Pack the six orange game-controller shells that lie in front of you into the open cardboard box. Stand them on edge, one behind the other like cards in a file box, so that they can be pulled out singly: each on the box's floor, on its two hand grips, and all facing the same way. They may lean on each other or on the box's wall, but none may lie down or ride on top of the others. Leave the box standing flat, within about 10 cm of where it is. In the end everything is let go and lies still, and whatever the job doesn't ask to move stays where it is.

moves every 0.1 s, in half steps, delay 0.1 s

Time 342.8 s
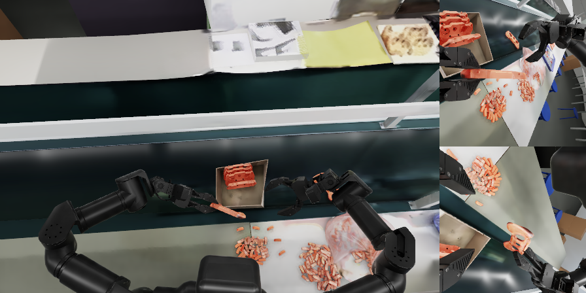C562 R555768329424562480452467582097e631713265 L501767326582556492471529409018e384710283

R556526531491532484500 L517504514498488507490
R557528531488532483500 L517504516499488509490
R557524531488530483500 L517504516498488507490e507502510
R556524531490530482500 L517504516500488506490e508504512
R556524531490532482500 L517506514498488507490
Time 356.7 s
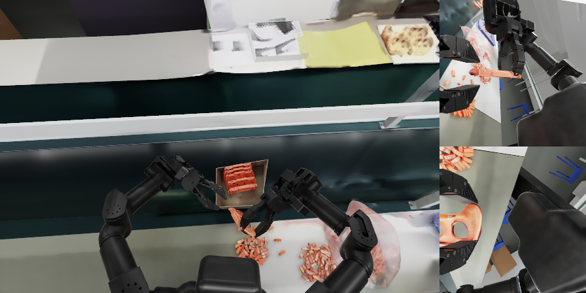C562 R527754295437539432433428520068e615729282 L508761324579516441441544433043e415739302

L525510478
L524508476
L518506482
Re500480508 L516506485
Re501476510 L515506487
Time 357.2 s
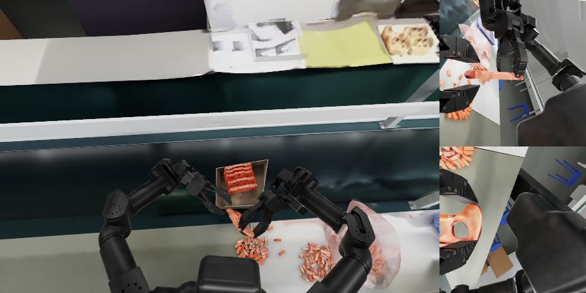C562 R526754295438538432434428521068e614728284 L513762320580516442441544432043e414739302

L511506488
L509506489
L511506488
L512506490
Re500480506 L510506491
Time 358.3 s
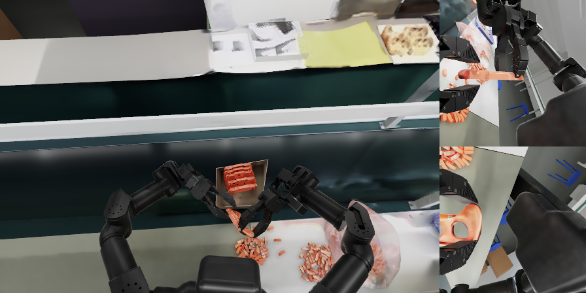C562 R526754295438539432433428520068e613724286 L517763317579516441441544432043e415739302

hold
hold
L500500500500502500460
L502500499500502500460
L502498499500500500466
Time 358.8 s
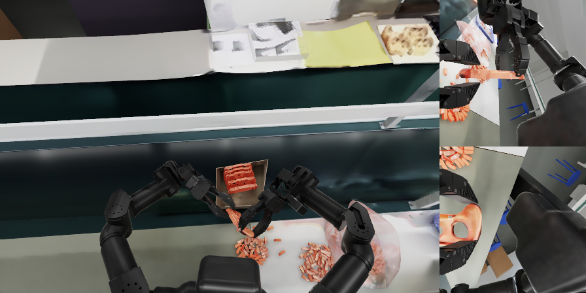C562 R526754295438539432433428520068e613724286 L517764317579516440440544433018e415739302

L500498500500500500483
L500498500500500500483
L500498500500500500483
hold
R500498500500500500530
R502498501500500500530
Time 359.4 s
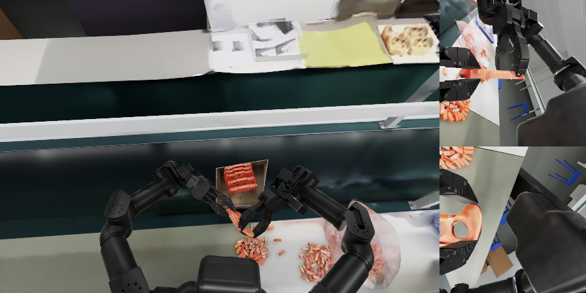C562 R526754295438539432433428520071e613724286 L517763317579516441440544433018e414739301

R506496506500500500525 L489512493499492504490
R512494513500500500511 L479524486499486511490
R515492514 L483524499497478518490
R515494514 L501514516496472520490
R516492512e501482504 L508510525496470522490
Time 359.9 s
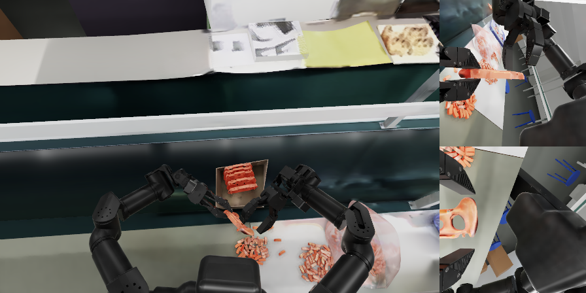C562 R529752298438538432434428520097e613722286 L515768319586525454448536422018e405735297

R516492510e503480503 L507510523496470522490
R518492505 L507510523498472521490
R518492499 L507510523499472523490
R519490492 L509510524497470524490
R518490490 L507508523496470522490e479482486
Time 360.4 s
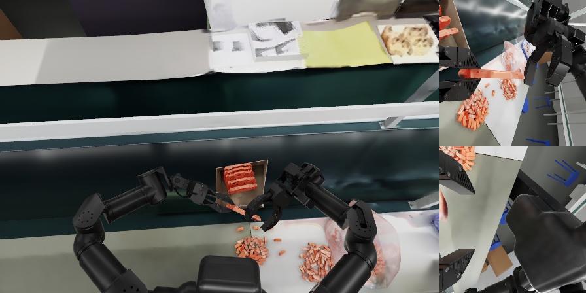C562 R533749299438538432434428520097e615720285 L517771327588542479467524409018e396727294

R519492488 L507510523496472522490e486486490
R519492486 L509506524498472520490
R517492487 L512504526498470521490
R517492487 L510506526498470521490
R517492487e515482487 L511504524500472521490
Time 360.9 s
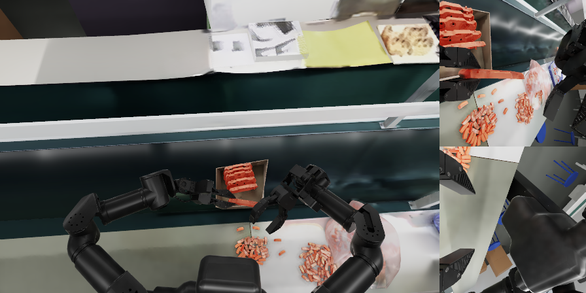C562 R537747296438538432434428520097e618718282 L519775334580560502491515402018e394722293

R517490487e515480487 L510506526498472521490
R512494492 L508498514500484513490
R510496493 L507498515501486510490
R512496490 L504506520498480513490
R512494490 L509502516500484513490
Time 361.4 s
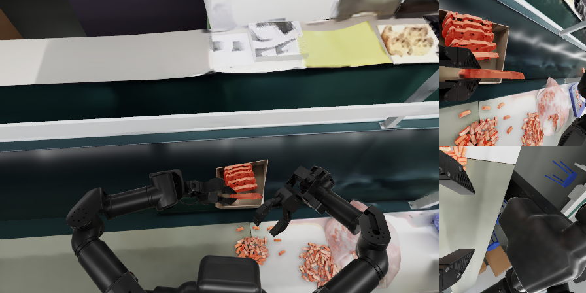C562 R540745293438538432433428520097e621715280 L520778339569571516509513401018e399719298

R506496494 L505496511502492506490
R505498496 L504498511500492506490e514506510
R507498496 L502502514499488509490e521508513
R508498493 L508500512500488506490
R508498493 L505502515500488506490
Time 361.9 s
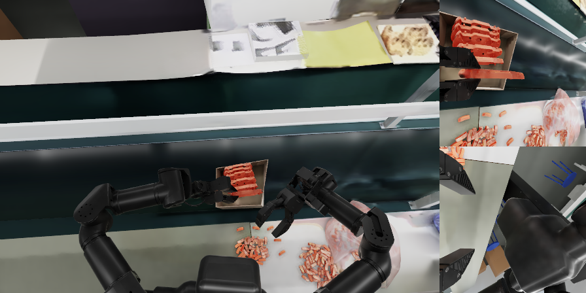C562 R541744292438538432433428521097e622714279 L521778342561576522518514403018e404718302

R508496493 L504504513499488509490
R507498496 L503500510499492504490
R503500497 L502494508
L499496504
L501498504
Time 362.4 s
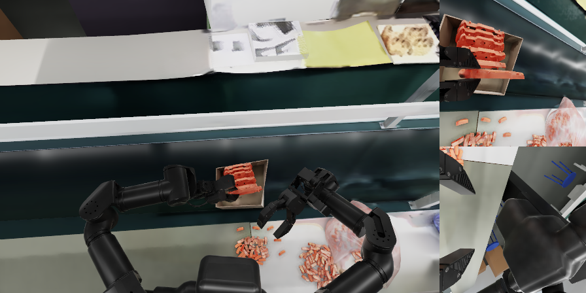C562 R542744292438538432434428521097e623713278 L522779343557578524523513404018e407719304

L501498504
L501498504
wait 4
L500528500
L501556498
L498578492
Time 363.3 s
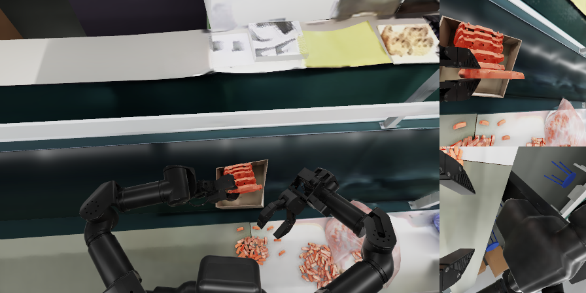C562 R542744291438538432433428520097e623713278 L522783344558578526523515404018e407720304

L498572492
L498548494
L498538494
L499536498
L497540497
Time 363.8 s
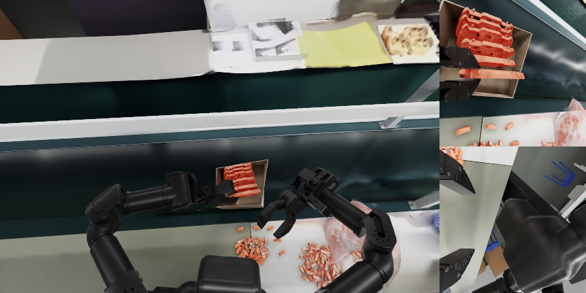C562 R542744291438538432433428520097e623713278 L522795344557578525523514404018e408726303

L499532496
L497522497e505520496
L499514502e504516499
L499508509
L498504513
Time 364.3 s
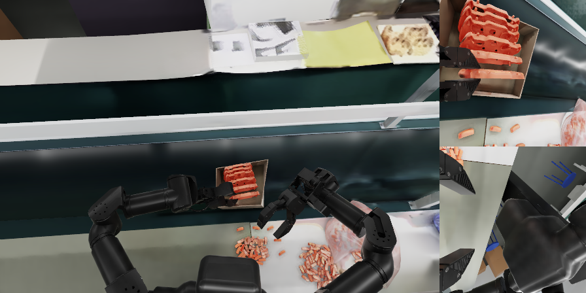C562 R543744291438538432433428520097e623713278 L522800345557578525523514404018e408730302

L497506511
L497508509
L497508509
L497506505
hold
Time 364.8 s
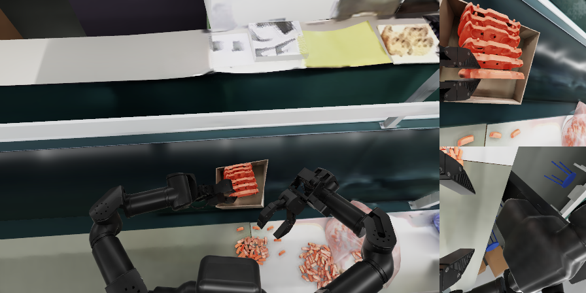C562 R543744291438538432433428520097e623713278 L521801347557578525523514404018e409730302

hold
hold
hold
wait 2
L500498500499500502514
L500498500499500502509
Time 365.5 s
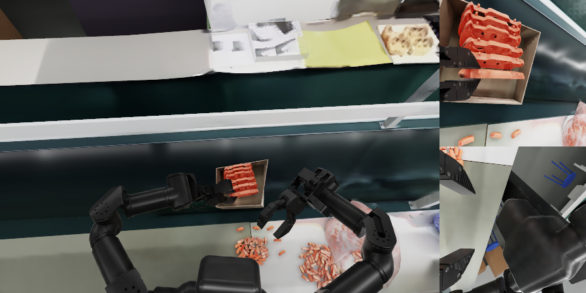C562 R543744291438538432433428520097e623713278 L521802347557579524523513404019e408729302

L493488498500500500506
L484480495
L476448491
L473424487
L478408488
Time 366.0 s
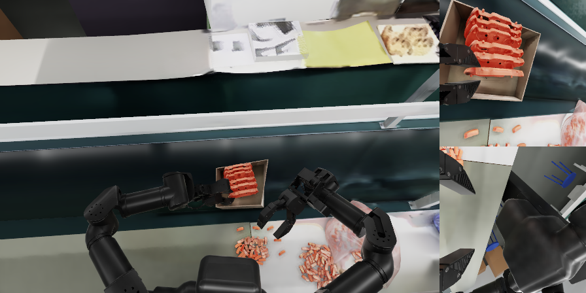C562 R543744291438538432433428520097e623713278 L517793345557579524523512404025e405725301

L482410481
L481414470
L476420463e474480485
L485452477e486496490
L498482492
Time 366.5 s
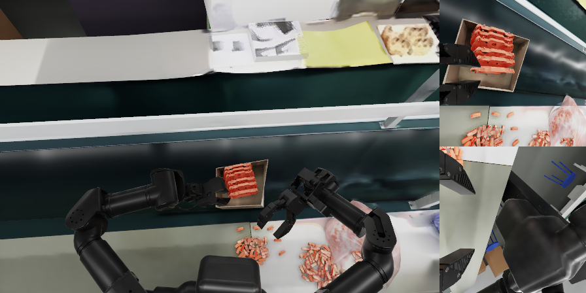C562 R543744291438538432433428520097e623713278 L512774338557578525523513404025e399719298

hold
hold
hold
hold
hold
hold
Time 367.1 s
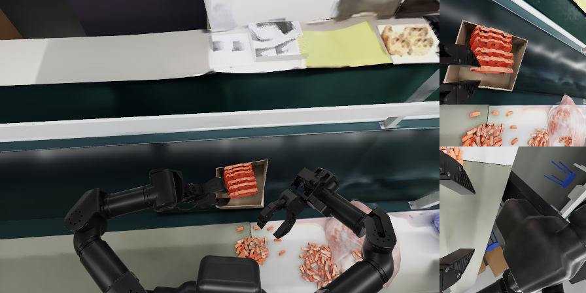C562 R543744291438538432433428520097e623713278 L512774338557579524523513404025e398719298

hold
hold
hold
hold
hold
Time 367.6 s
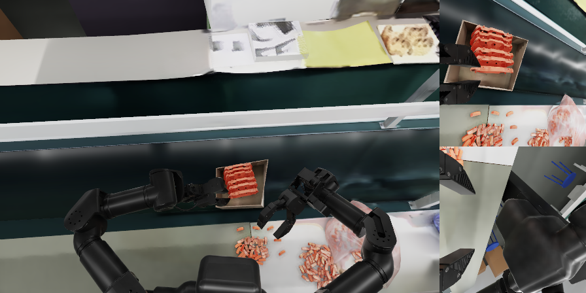C562 R543744291438538432433428520097e623713278 L511774338557579524523513404025e398719298

hold
hold
hold
hold
hold
